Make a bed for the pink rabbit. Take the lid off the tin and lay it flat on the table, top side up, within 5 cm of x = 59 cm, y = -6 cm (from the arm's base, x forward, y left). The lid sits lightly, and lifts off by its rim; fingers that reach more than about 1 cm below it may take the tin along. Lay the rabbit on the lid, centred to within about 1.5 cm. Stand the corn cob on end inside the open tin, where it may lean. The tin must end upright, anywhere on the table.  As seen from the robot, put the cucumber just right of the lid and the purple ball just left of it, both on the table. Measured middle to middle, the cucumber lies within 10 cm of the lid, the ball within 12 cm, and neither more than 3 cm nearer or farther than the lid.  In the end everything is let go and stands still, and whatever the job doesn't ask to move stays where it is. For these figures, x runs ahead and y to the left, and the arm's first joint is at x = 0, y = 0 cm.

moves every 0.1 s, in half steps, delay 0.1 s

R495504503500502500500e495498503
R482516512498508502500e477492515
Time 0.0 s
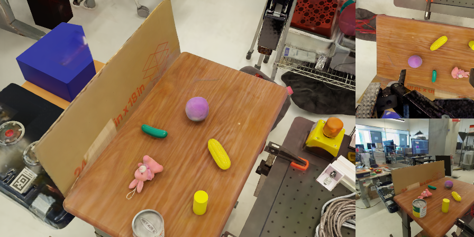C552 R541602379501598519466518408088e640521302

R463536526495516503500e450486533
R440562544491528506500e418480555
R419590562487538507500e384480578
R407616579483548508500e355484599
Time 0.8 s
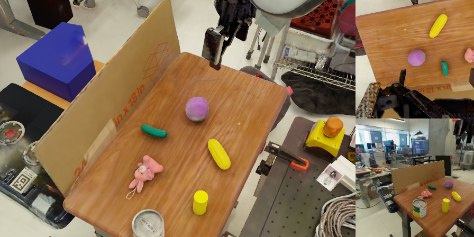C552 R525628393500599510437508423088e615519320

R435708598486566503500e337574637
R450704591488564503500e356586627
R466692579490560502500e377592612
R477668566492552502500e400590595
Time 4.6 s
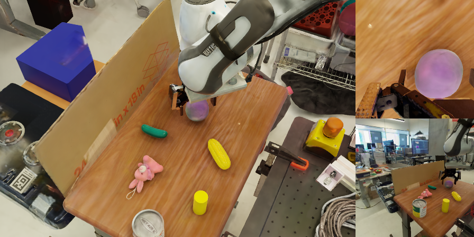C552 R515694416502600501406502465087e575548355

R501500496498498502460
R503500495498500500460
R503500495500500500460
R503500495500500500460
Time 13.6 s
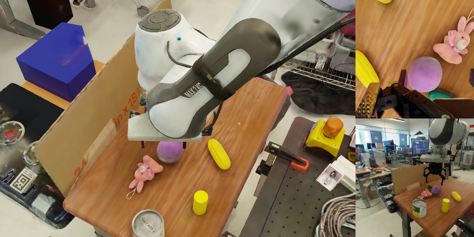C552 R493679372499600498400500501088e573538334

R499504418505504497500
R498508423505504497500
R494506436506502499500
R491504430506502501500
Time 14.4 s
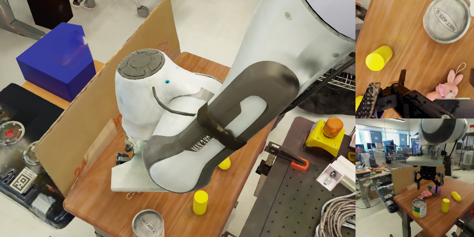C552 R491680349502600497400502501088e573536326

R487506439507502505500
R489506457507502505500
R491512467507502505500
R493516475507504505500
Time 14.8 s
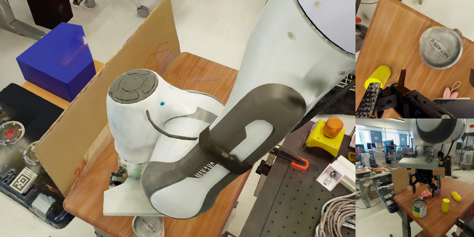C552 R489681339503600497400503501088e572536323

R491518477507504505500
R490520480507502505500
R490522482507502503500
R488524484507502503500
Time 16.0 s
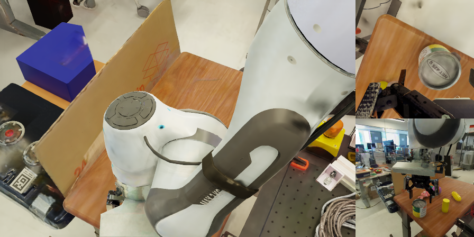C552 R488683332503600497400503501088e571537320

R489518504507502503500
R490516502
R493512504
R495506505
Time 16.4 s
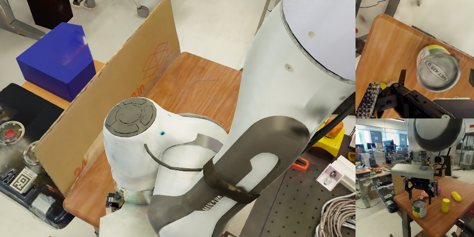C552 R488685332501600499400501502088e570537320

R495500505
R495496505
R495496503
R496498501
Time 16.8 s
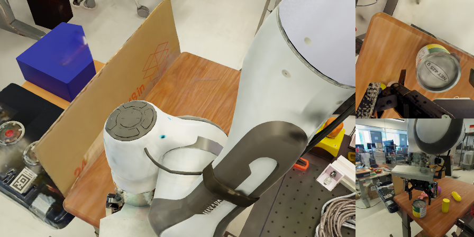C552 R487685332501600501400501502088e569538319

hold
hold
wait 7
R502508500
R502516500
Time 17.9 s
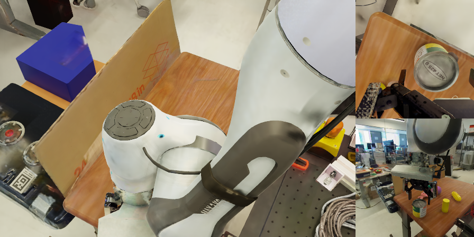C552 R487685332501600501400501502088e569538319

R500516500
R500512500
R496506501
R496502501
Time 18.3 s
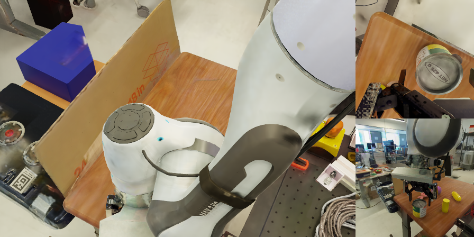C552 R487687332502600501400502502088e568539319

hold
hold
R498500500498500502460
R498500500498500502460
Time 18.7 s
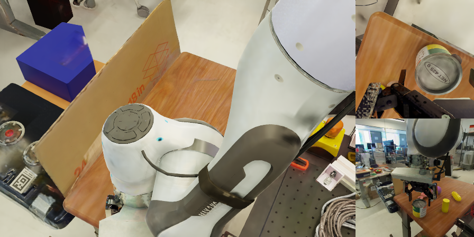C552 R487687332502600501400502502087e568539319

R498500500498500502460
R498500500498500502460
R498500500498500502460
R500502500498500502460
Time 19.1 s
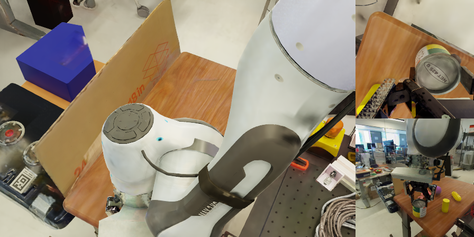C552 R487687332502600501400502502065e568539319

R500502500498500502460
hold
R503502497
R505502497
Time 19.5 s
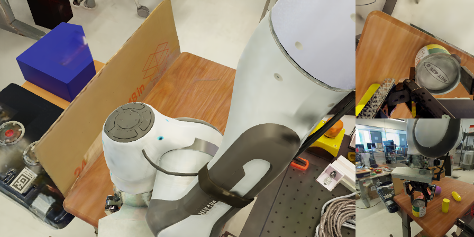C552 R486687333501600500400501502065e568539320

R505502497
R509486496
R515470495
R509452496
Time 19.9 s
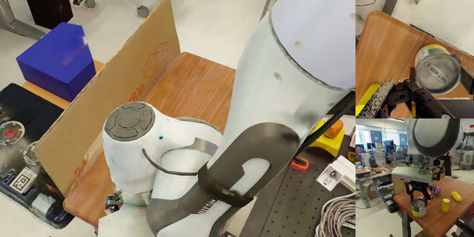C552 R486687333501600500400501502065e568539320

R503432497
R503436497
R510448498
R516466497
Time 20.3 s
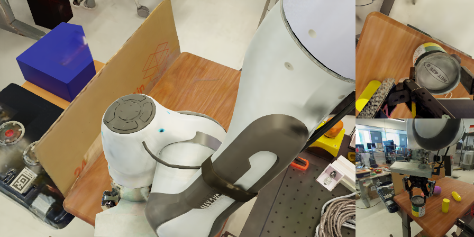C552 R485682333498600500400498502065e570537320

R520478498501500494490
R516484499
R510488500
R504492501
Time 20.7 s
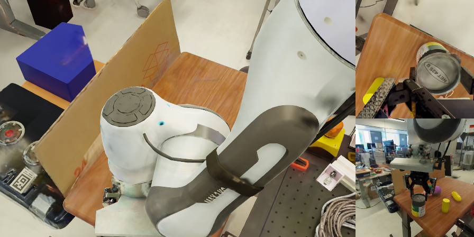C552 R487679332500600500400500502065e573535319

hold
hold
hold
R498502502
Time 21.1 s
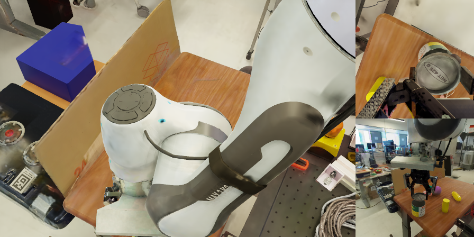C552 R487678332501600500400501502065e574534319

R497502503
R497502503
R497502503
R498502500
R498502500
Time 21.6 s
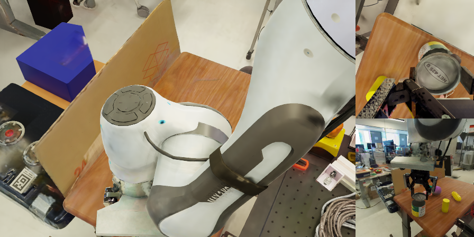C552 R487678332501600500400501502065e574534319

R498502500
R504472520500502500490
R509442541500504500490
R518444566498506500490
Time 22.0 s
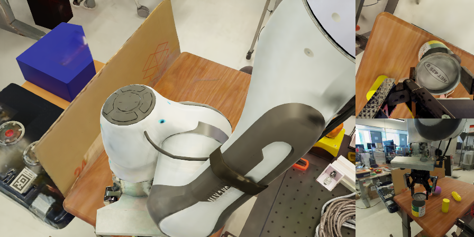C552 R487677333501600501400501503065e574534319

R524454583498508500490
R528474582498506500490
R535496585498506500490
R536508582496504501490
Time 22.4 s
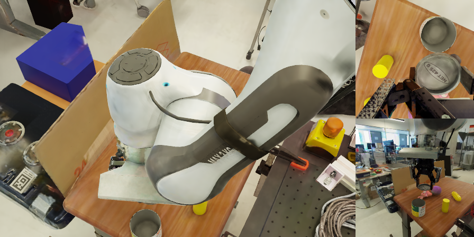C552 R490671345501600502400501509065e578532322

R532512575496504501490
R529512578497504503490
R525514580497506503490
R520518575495506505490
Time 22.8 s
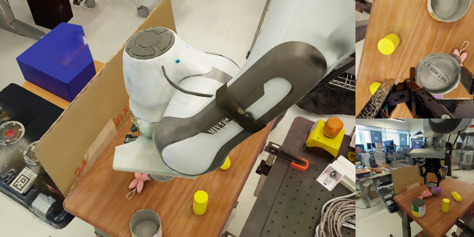C552 R496672360503600502401503513065e579532326

R519522580495506505490
R518524582495506505490
R513526579497506505490
R508526584497506507490
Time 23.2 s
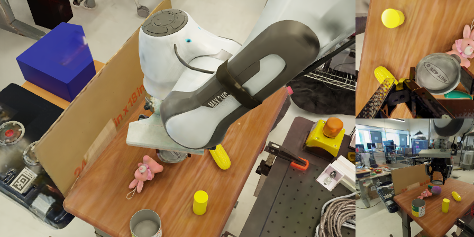C552 R501674370504600501402504517065e580532329

R505526589497506507490
R500526586497506507490
R501528592497506507490
R502532594497506507490
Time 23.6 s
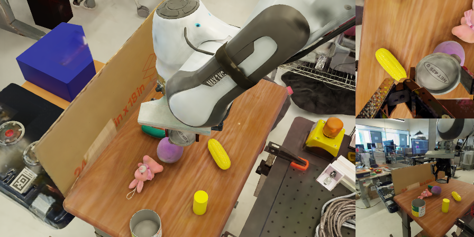C552 R506676384504600501403504523065e579534334

R501532590499506506490
R499546588499506506490
R498558584499504506490
R494562577497504507490
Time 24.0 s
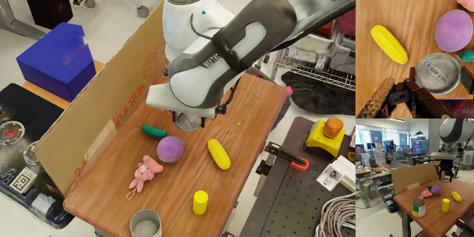C552 R510679396504600501404504527065e577537339

R489572562497502507490
R483574545499500506490
R478570529500500508490
R474564520500498508490
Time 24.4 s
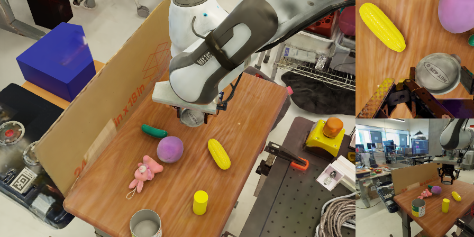C552 R512687402504600501404504529065e573541343

R475554518498498509490
R477546517498498509490
R477536517498498509490
R480532512498498509490
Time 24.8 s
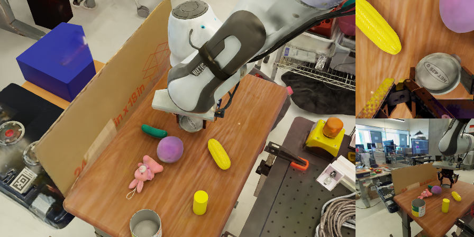C552 R511693403504600501404504529065e570545345

R481532508498498509490
R483534506498498509490
R483534506498500509490
R483530506498500509490
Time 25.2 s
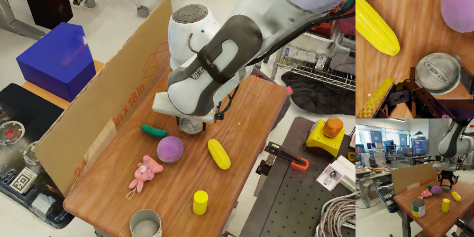C552 R511695404504600501404504529065e569547346

R483524508498498509490
R481520508498498509490
R481516508498498509490
R481516508498498509490
